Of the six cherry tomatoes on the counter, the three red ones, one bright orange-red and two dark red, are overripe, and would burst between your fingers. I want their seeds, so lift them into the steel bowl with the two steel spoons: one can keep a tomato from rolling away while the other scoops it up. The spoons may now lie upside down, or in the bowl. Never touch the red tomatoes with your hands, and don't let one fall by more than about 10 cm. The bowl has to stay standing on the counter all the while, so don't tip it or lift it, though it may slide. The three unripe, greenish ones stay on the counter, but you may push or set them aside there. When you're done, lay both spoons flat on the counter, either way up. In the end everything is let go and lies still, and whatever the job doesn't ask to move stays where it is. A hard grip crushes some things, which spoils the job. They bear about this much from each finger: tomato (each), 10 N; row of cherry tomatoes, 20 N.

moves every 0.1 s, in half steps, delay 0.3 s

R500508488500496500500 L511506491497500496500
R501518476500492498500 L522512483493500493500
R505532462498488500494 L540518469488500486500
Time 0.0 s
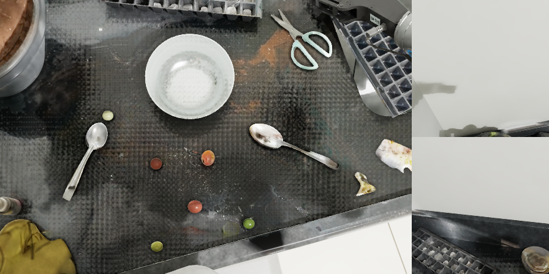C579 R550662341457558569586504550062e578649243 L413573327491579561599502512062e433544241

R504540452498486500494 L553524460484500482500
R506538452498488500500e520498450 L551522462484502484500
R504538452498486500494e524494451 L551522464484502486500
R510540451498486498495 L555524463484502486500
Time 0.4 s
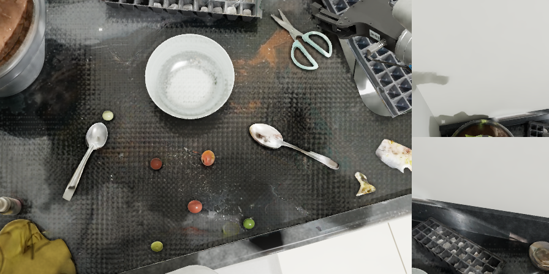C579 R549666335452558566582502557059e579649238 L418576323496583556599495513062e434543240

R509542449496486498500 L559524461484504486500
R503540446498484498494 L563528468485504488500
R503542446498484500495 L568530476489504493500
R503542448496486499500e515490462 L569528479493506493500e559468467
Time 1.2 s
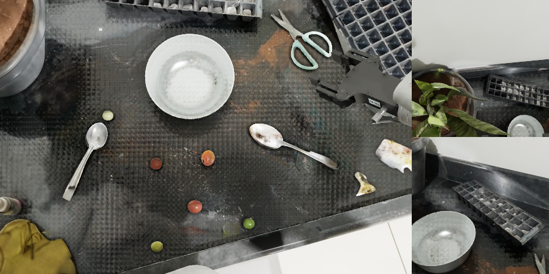C579 R549682314440560552566501575047e584648223 L442587310513591539598481511062e446537235

R505542446496484499494 L564536486497506496500
R503540448496484499500 L562536486497506496500
R505538448498484498495 L561536484497506496500
R503540446498484498495e512488481 L561540484499506496500
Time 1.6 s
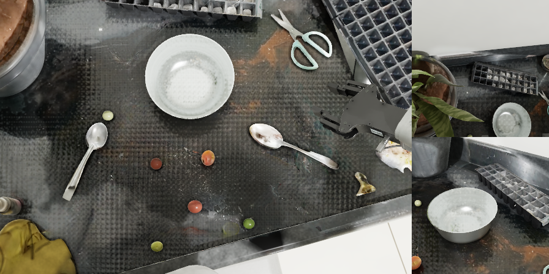C579 R550690304435562545556500583040e585646218 L455594307517592535597479509062e454534231

R505540446496486498500e514488484 L559540483499504496500
R508534457498488498500 L559542483499502494500
R505528462498490500500 L556546485499502494500
R503526464498490500500 L555548483499502494500
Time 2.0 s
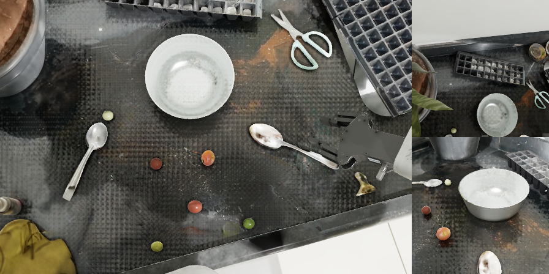C579 R551699292431564534544500590034e587645215 L468603303522592532597475505062e462533226

R503516476498494500500 L552548484503502494500
R503508488 L550550484503502492500
R503504494500498500500 L549550482503500492500e509496479
R501502496 L544552483503498492500
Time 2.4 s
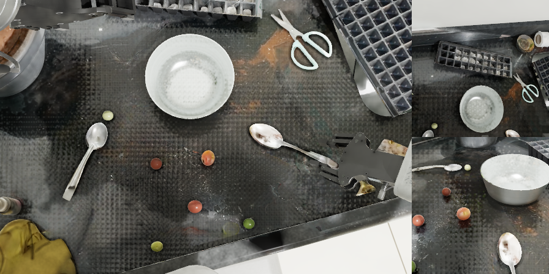C579 R551704286429564530538500592034e587644214 L478611301527591532595470504062e467533222

L544552483505498493500
L540550485505498493500
L532548484505498493500
L524542489505496495500
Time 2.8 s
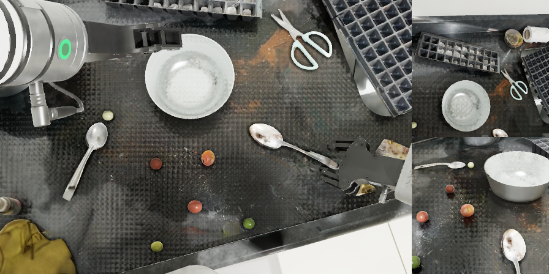C579 R551705285429564529537500593034e588644213 L488621298532588534594465503062e469533218

L517534490503496494500e480492501
Re509494495 L515526494e471492504
Re509494495 L508518497502498496500
R506502501 L506514499
